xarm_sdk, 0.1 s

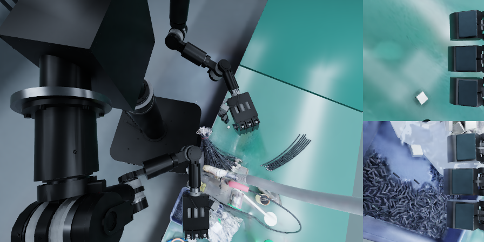R 369 -442 48, -1 13 -99, 45 89 11, 27, tips -112 -68 128, -99 -99 124, -74 -116 125, -52 -136 119. L 458 0 71, 0 12 -99, 92 -38 -5, 29, tips -112 68 129, -100 102 127, -77 121 127, -53 138 119. Base. Camera 252 -313 920, -6 31 -95, 98 19 0
right.set_servo_cartesian([368.5, -442.3, 47.8, 173.4, -3.9, 153.4])
right.set_gripper_position(201)
right.move_thumb(-111.9, -68.3, 128.2)
right.move_index(-99.1, -99.1, 124.4)
right.move_middle(-74.5, -116.5, 124.8)
right.move_ring(-52.4, -135.9, 119.0)
left.set_servo_cartesian([458.0, -0.2, 71.2, -177.3, -6.2, 67.3])
left.set_gripper_position(216)
left.move_thumb(-112.3, 68.0, 129.1)
left.move_index(-100.0, 101.8, 127.0)
left.move_middle(-76.8, 121.1, 127.4)
left.move_ring(-53.1, 138.2, 119.3)
base.move(0.0, 0.0, 0.0)

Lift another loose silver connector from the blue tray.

right.set_servo_cartesian([369.9, -441.3, 48.9, 172.9, -4.0, 152.4])
right.set_gripper_position(194)
right.move_thumb(-111.9, -68.4, 128.1)
right.move_index(-99.3, -99.3, 124.3)
right.move_middle(-74.8, -116.8, 124.6)
right.move_ring(-52.5, -136.1, 119.0)
left.set_servo_cartesian([458.0, -0.3, 71.2, -177.3, -6.2, 67.3])
left.set_gripper_position(211)
left.move_thumb(-112.6, 68.4, 128.7)
left.move_index(-99.9, 101.6, 126.8)
left.move_middle(-76.5, 120.7, 127.2)
left.move_ring(-52.9, 137.9, 119.1)
